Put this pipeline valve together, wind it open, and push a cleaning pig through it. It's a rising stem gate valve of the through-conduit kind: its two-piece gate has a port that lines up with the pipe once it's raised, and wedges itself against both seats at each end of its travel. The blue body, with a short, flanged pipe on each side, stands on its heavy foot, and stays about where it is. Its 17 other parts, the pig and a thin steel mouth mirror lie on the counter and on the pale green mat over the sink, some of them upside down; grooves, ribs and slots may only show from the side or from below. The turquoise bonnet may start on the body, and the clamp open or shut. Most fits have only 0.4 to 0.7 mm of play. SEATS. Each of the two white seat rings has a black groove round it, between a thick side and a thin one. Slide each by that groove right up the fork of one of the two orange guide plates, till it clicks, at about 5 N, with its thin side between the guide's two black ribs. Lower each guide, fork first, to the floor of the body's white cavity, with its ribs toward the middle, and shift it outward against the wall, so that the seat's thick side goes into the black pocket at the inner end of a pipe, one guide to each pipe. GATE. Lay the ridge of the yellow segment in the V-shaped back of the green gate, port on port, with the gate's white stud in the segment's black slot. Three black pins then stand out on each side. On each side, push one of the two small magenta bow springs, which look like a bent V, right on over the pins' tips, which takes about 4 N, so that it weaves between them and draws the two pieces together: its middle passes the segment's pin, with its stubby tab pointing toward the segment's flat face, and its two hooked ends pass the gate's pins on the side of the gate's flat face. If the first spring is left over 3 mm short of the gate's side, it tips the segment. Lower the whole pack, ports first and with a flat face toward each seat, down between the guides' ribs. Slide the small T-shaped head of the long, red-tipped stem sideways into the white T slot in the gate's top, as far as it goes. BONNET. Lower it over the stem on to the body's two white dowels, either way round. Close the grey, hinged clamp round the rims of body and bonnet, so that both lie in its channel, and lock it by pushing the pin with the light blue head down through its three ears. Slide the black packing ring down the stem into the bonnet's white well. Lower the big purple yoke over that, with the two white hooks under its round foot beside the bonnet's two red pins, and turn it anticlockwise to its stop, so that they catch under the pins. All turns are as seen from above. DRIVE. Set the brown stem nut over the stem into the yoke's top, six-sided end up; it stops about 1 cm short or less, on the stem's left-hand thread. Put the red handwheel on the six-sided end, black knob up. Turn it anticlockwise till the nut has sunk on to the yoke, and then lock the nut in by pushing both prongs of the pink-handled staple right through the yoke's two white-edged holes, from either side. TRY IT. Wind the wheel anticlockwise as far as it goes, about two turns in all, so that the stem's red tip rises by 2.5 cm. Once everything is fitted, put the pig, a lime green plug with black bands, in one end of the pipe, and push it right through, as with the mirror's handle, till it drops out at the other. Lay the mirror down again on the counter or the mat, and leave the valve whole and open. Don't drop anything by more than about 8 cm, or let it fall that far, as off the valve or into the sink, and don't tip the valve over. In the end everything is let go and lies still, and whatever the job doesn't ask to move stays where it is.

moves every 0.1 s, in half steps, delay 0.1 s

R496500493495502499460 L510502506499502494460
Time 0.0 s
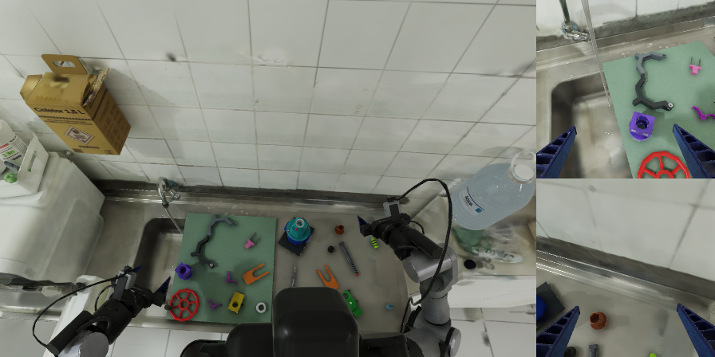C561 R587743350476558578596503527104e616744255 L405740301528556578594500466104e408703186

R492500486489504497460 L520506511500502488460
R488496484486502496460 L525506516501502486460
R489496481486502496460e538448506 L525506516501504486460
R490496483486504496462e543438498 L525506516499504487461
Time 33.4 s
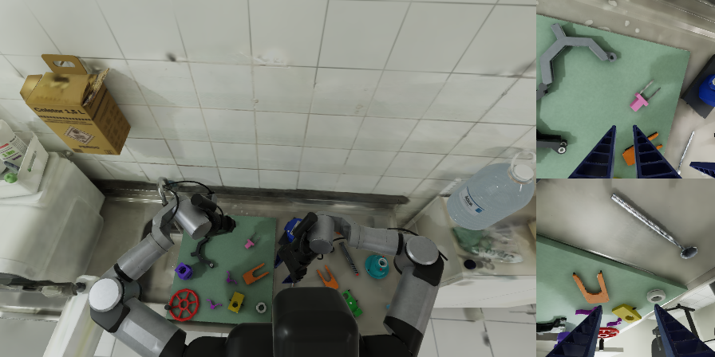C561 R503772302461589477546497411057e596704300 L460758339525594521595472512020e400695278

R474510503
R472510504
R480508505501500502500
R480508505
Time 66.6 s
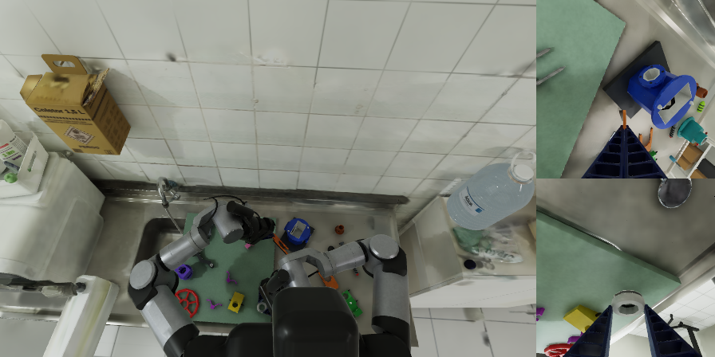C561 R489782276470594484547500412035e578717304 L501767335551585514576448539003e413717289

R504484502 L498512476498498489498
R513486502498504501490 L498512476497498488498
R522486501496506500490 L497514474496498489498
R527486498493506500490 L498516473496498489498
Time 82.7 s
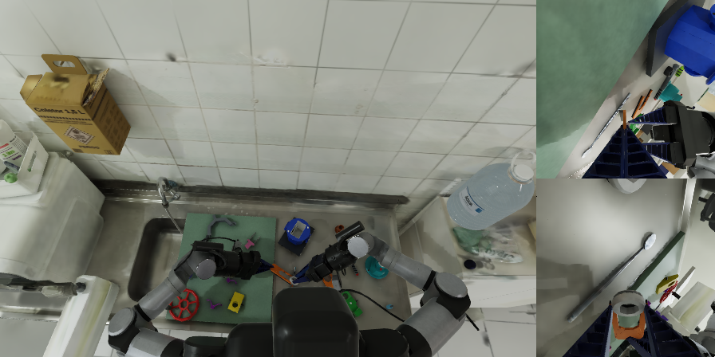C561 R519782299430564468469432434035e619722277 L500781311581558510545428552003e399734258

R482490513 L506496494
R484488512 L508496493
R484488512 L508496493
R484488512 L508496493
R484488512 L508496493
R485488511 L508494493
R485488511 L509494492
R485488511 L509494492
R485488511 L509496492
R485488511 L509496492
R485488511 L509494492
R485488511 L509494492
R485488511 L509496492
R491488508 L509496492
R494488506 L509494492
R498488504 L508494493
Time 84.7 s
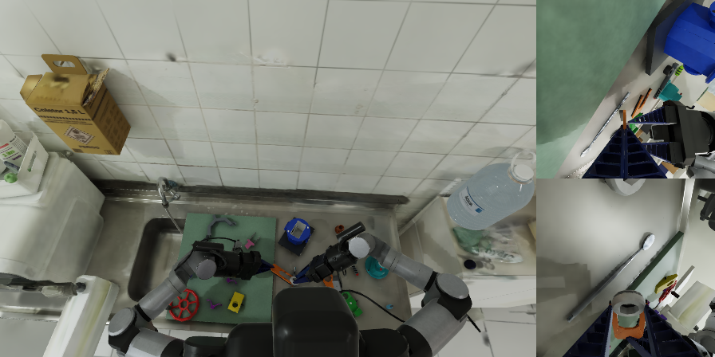C561 R519782298429563468469432433035e619722276 L501780311581557510545428552003e399734258

R499496503
R499498503
R498498504
R498498504
R498498504
R498498504
R498498504
R498498504
R498498504
R498498504
R498498504
R498498504
R498498504
R494494506
R489492509503502501490
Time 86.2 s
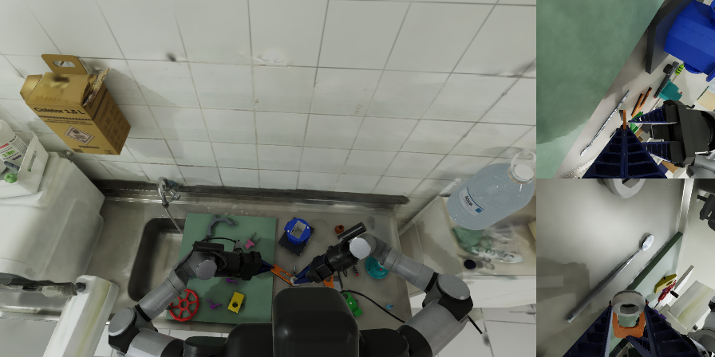C561 R519782298429563468469432433035e620722275 L501780310581557510545428552003e399734258

R485492511
R484492512
R483492510
R481490511
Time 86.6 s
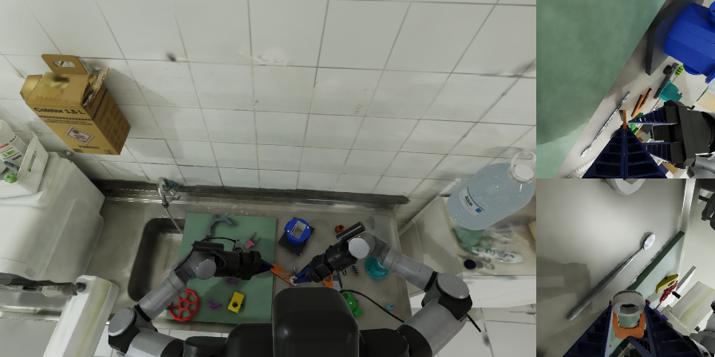C561 R519782298430564469468433433035e619722276 L500780311581558510545428552003e399734258

R477490513 L503498498
R479488512 L504498495
R483488510 L508498493
R484486509 L508496493
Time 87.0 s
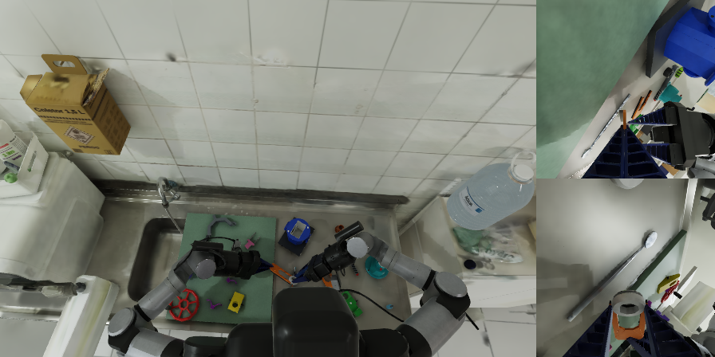C561 R518782299431565469468433433035e619722277 L500780312581558511545428552003e399734258

R484486509 L507496492
R484486509 L508496491
R484486509 L508496491
R484486509 L508496491
R484486509 L507496492
R484486509 L507496492
R484486509 L508496491
R484488509 L508496491
R484488509 L508496491
R484486509 L508496491
R490488506 L508496491
R495488503 L508496491
R497488502 L508496491
R498490501 L506498494
R500492500 L506500494
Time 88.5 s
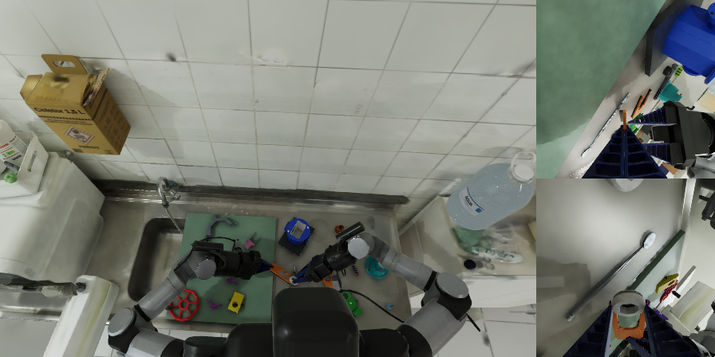C561 R519782298430564469468433433035e619722276 L500780311581558510545427552003e399734258

R502494499 L504500495
R501496502
R499496503
R497496502
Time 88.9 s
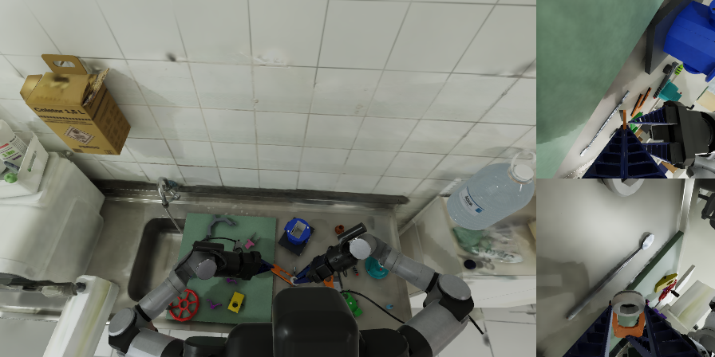C561 R519781298429564469469433433035e620721275 L501780311581557510545427552003e399734258

R497496502
R497496502
R497496502
R498496504
R498496504
R497496502
R497496502
R498496504
R498496504
R497496502
R491496505
R488494507502500499490
R488494507
R486492508
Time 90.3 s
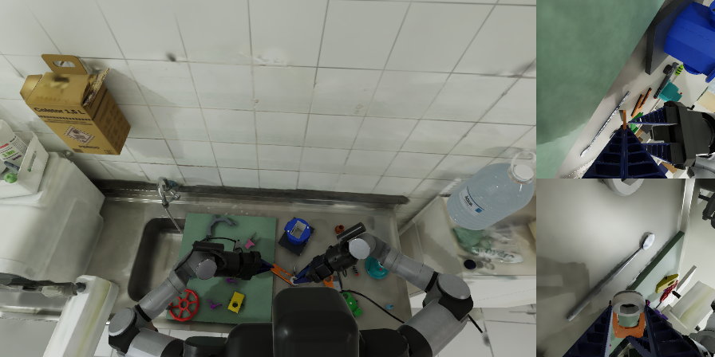C561 R519782298430565469468433433035e620721276 L501780311581557510545428552003e399734258

R483492510
R483492510
R481490511 L502498496
R479488512 L504498495
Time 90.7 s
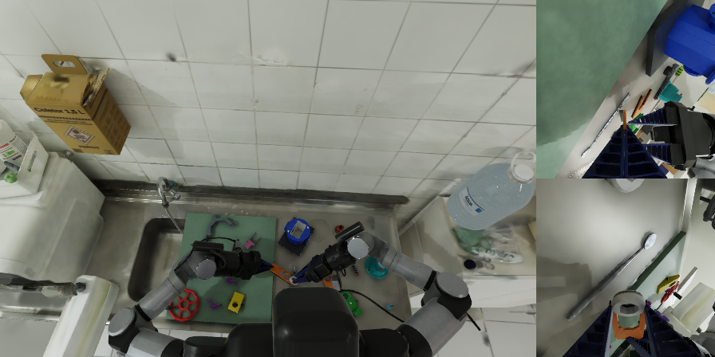C561 R518782299431565469467433433035e619721277 L500780311581558510545428552003e399734258

R481488511 L506498494
R483488510 L508496493
R484486509 L508496493
R484486509 L507496492
R484486509 L507496492
R484486509 L508496493
R484486509 L508496493
R484486509 L507496492
R484486509 L507496492
R484486509 L508496493
R484486509 L508496493
R484486509 L507496492
R484486509 L507496492
R490488506 L508496493
R493488504 L508496493
R497488502 L507496492
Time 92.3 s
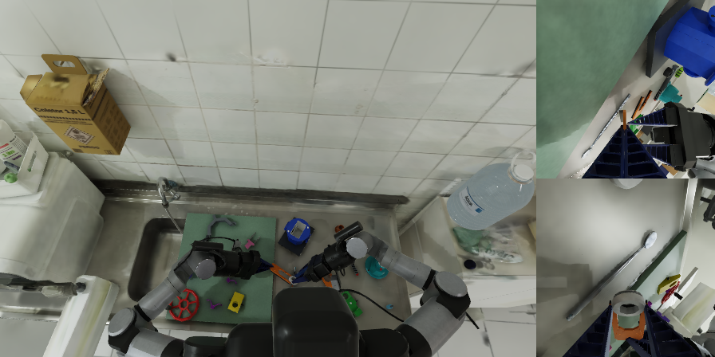C561 R518782299431565469467433433035e619722277 L500780311581558511545428552003e399734258

R498490501 L505498493
R501492502 L504498495
R504494500 L504500495
R502496499 L502500496
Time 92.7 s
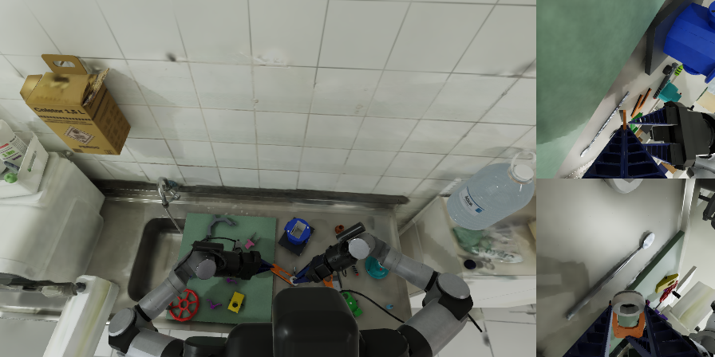C561 R519781298430564469468433433035e620721276 L501780311581557510545427552003e399734258

hold
R497496502
R497496502
R497498502
R498498504
R498496504
R497496502
R497498502
R498498504
R498496504
R497496502
R497498502
R498498504
R494498506500502500490
R492498509
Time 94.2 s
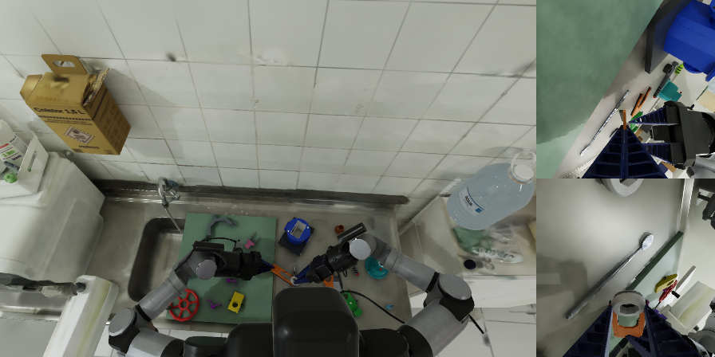C561 R519781298430564469468433433035e620721276 L501780310581557510545427552003e399734258

R488496511
R485496513
R484494512
R484492512 L503498498
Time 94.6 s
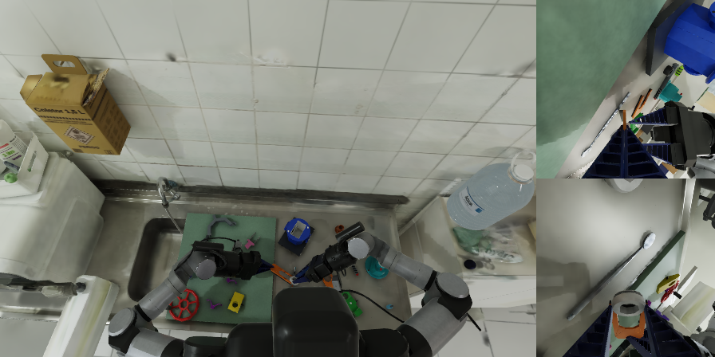C561 R519782299431565469467433433035e619721277 L500780311581558510545428552003e399734258

R483490514 L504498495
R484490512 L506496494
R485490511 L506496494
R485490511 L507496492
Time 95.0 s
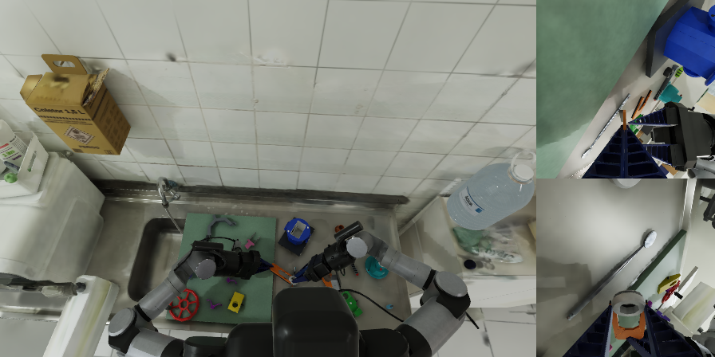C561 R518782299431565469467433433035e619721277 L500780312581558511545428552003e399734258

R485490511 L507496492
R485490511 L508496493
R485488511 L508496493
R485488511 L507496492
R485488511 L507496492
R487490510 L507496492
R487490510 L507496492
R485490511 L507496492
R485490511 L507496492
R487490510 L507496492
R491490508 L507496492
R496490505 L507496492
R499490503 L507496492
R501492502 L506498494
R503494501 L504500495
R503496501 L504500495
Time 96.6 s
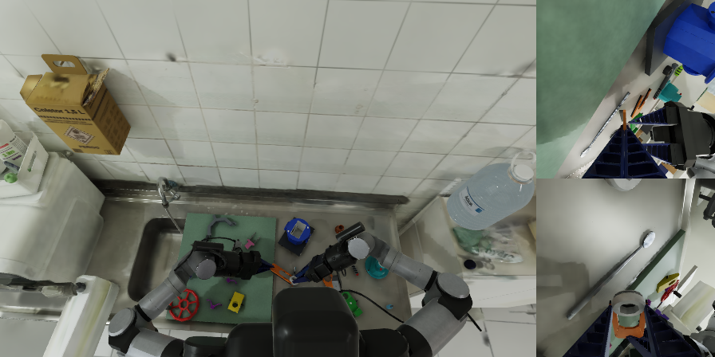C561 R519781299430565469467433433035e620721276 L501780311581557510545427552003e399734258

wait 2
R499498503
R499498503
R498498504
R499498505
R499498505
R498498504
R498498504
R498498504
R498498504
R498498504
R498498504
R495494507
R493490511
R489492513
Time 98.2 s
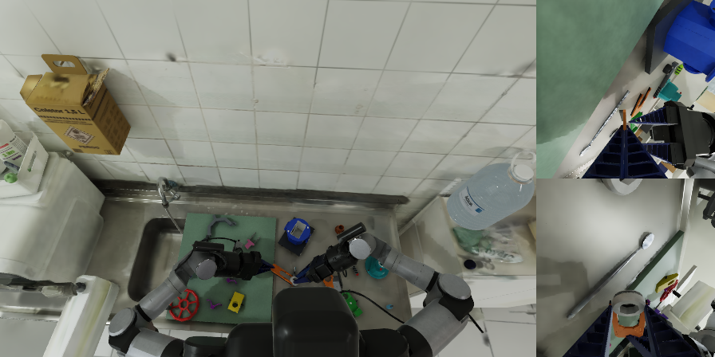C561 R519781298430565469467433433035e620721276 L501780311582557510544427553003e399734258

R485494513
R484492512
R482490513 L502500496
R480490514 L501498495
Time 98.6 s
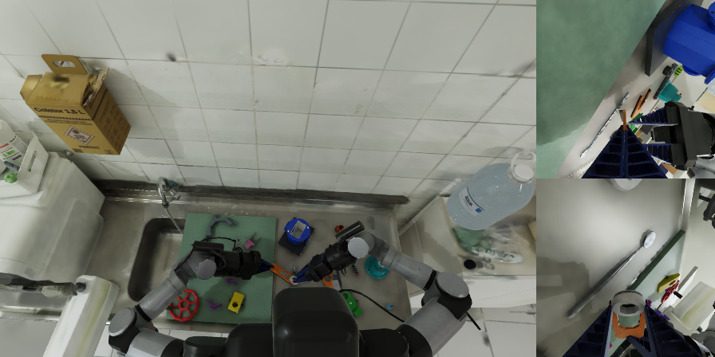C561 R519782299431565469467433433035e619721277 L500780311581557511545427552003e399734258

R482488513 L503498494
R485488511 L505498493
R487488510 L507498492
R487488510 L507498492
R487488510 L507498492
R487488510 L507498492
R487488510 L507498492
R487488510 L507498492
R487488510 L507498492
R487488510 L507498492
R487488510 L507498492
R487488510 L507498492
R487488510 L507498492
R491490508 L507498492
R496490505 L507498492
R499490503 L507498492
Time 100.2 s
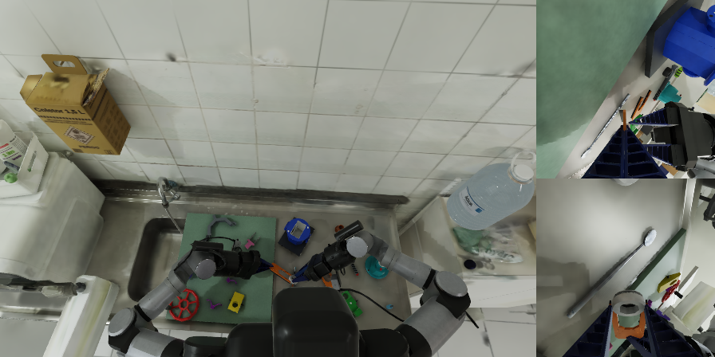C561 R518782299431565469467433433035e619721277 L500780312581558511545427552003e399734258

R501492502 L505498493
R503494501 L503500494
R504496500 L501502495
R503496501 L502502496
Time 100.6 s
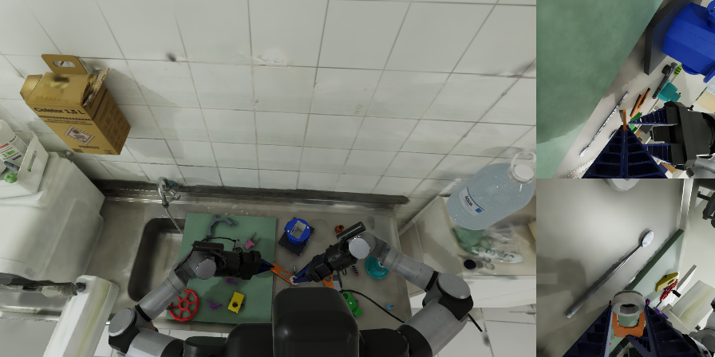C561 R519781299430564469468433433035e620721276 L501780311582557510544427552003e399734258

R499498503
R499498505
R499498505
R499498505
R499498505
R499498505
R499498505
R499498505
R499498505
R499498505
R499498505
R499498505
R495496507
R493496511499500498490
R493496511
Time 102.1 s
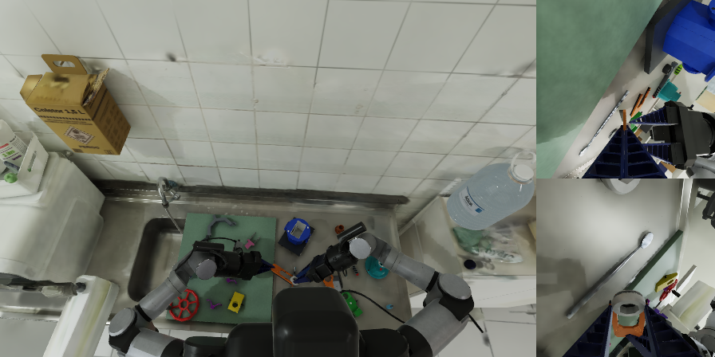C561 R519781298431565468467433434035e620721276 L501780311582557510544427552003e399735258

R489494513
R487494514
R486492515
R483490514
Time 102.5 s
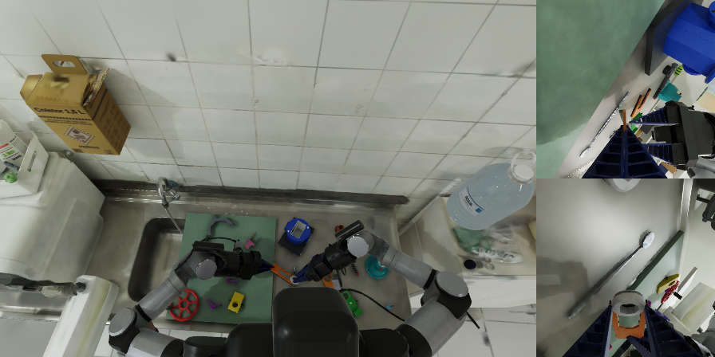C561 R519781299432565468467433434035e619721277 L501780311581557510545427552003e399734258

R481490515 L502498496
R483490514 L503498494
R485488513 L505498493
R486488512 L505498493
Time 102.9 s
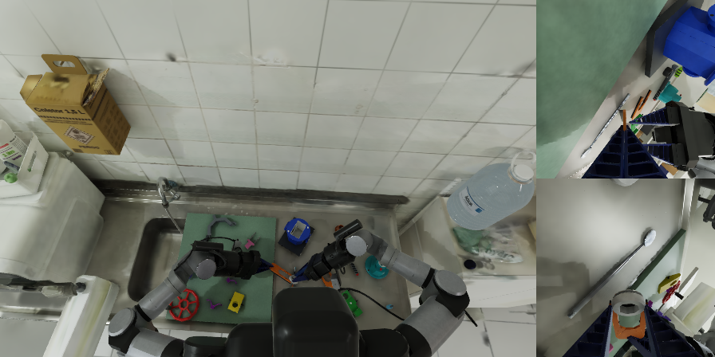C561 R518782300432566468466433434035e618721278 L500780312581558511545428552003e399734258

R486488512503502505490 L505498493
R488488511503502505490 L505498493
R487488510 L507498492
R487488510 L507498492
R488488511 L507498492
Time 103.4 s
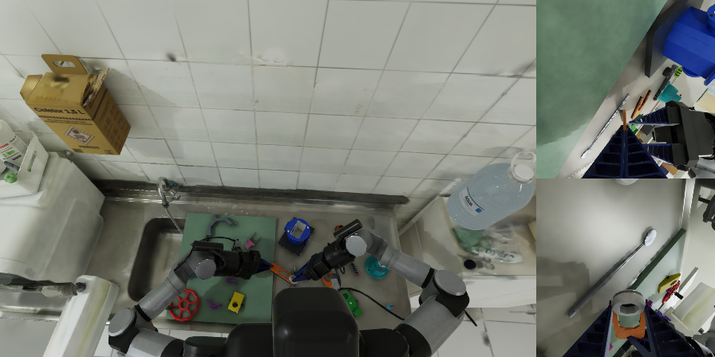C561 R518782300432566468467433434035e618721278 L500780312581558511545427552003e399734258

R488488511 L507498492
R487488510 L507498492
R487488510 L507498492
R488488511 L507498492
R488488511 L507498492
R492488507 L507498492
R496488505 L507498492
R499490505 L505498493
R500492504 L503500494
R504494502 L503500494
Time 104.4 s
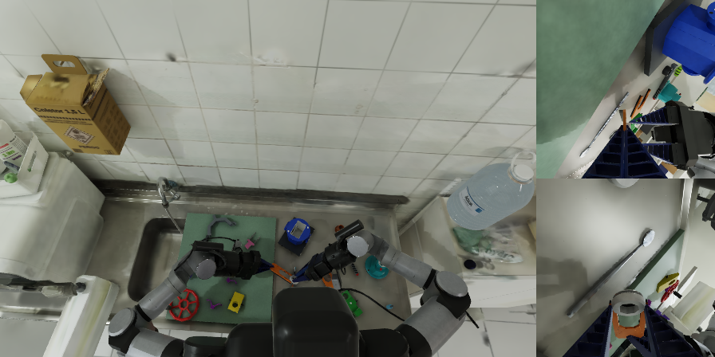C561 R519781299431565468467433434035e619721277 L500780311581557510544427552003e399734258

R504494500 L501502495
R501496502 L501502497
R500498504
R500498504
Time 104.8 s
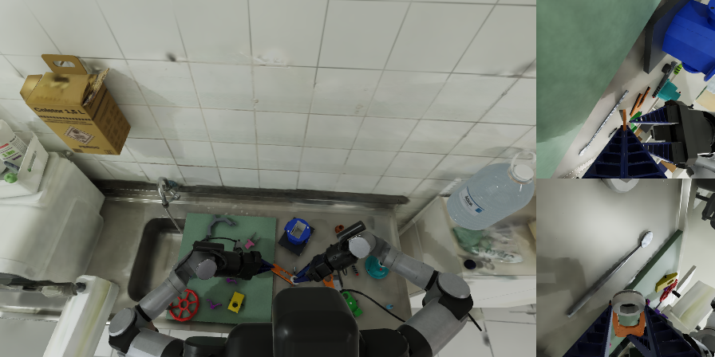C561 R519781299430565469468433434035e619721276 L501779311582557510544427552003e399735258

R499498505
R499496505
R499496505
R499496505
R499496505
R499496505
R499496505
R499496505
R499496505
R499496505
R494498506
R490498506502500503490
R486496508
R484494509
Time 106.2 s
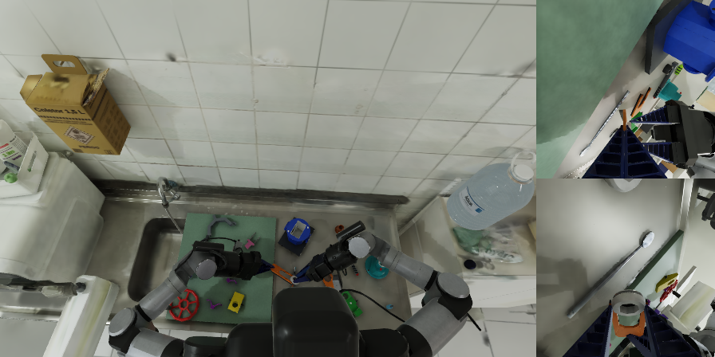C561 R519781299430564468468433433035e619721277 L501780311581557510545428552003e399735258

R484492509
R483490510 L503498498
R481490511 L503498498
R481488511 L505496497
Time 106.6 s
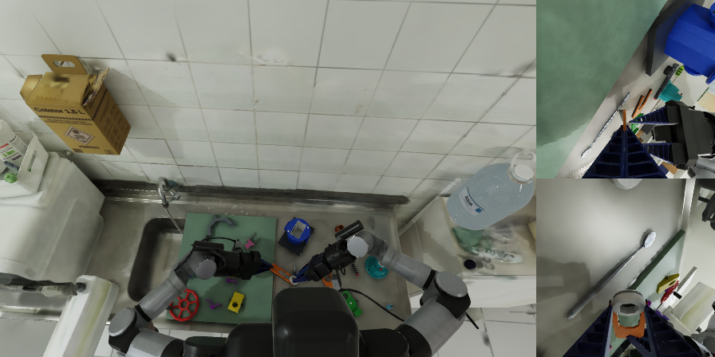C561 R518782299431565468468433434035e618722277 L500781311581558510545428552003e399734258

R484486512 L504496495
R485486511 L506494494
R486486508 L506494494
R486486508 L508494493
R486486508 L508494493
R486486508 L506496494
R486486508 L506496494
R486486508 L508494493
R486486508 L508494493
R487486510 L506496494
R487488510 L506496494
R486488508 L508494493
R490488506 L506494494
R496488505 L506496494
R498488504 L507494496
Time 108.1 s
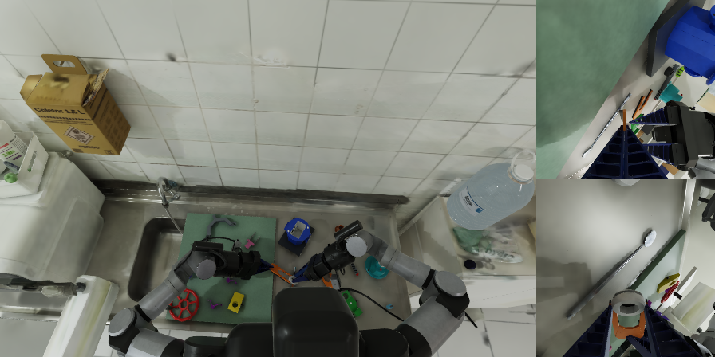C561 R518782299431565468468433433035e618722277 L500780311581558510545428553003e399734257

R499490503 L507496496
R503492501 L505496497
R504494500 L503498498
R502496503
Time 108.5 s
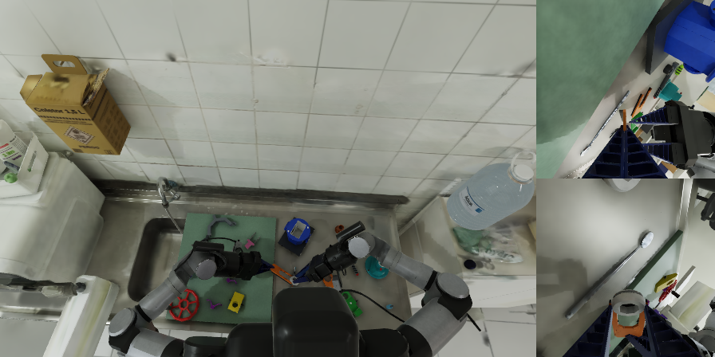C561 R519781298430564469468433433035e619721276 L501780310581557510545428552003e399735257

R500496504
R499496505
R499496505
R499496505
R499496505
R499496505
R500496504
R500496504
R498496504
R498498504
R499498503
R499498503
R495494503
R491492505498504501490
R488492507
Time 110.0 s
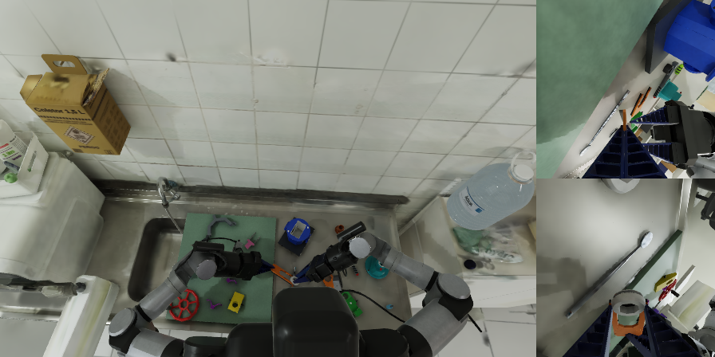C561 R519781298430564469468432434035e620721276 L501780310582557510545427553003e399735257

R484492509
R483492510
R481490511
R479490512 L503498498
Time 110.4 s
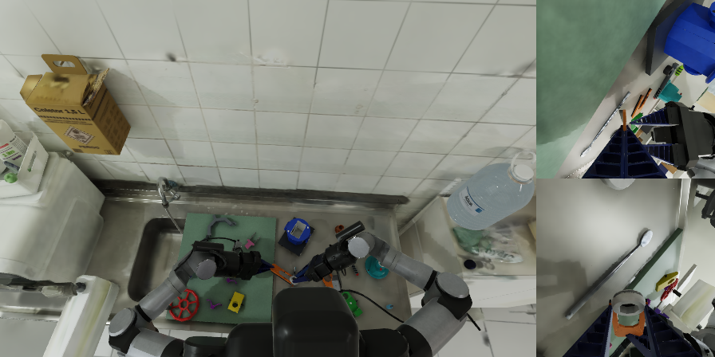C561 R518781299430564468467432435035e619721277 L500780311581558510545428552003e399735257

R483488510 L504498495
R484488509 L506496494
R484486509 L506496494
R484486509 L506496494
R484486509 L506496494
R486488508 L506496494
R486488508 L506496494
R486488508 L506496494
R486488508 L506496494
R486488508 L506496494
R486488508 L506496494
R486488508 L506496494
R486486508 L506496494
R493488504 L506496494
R498488501 L506496494
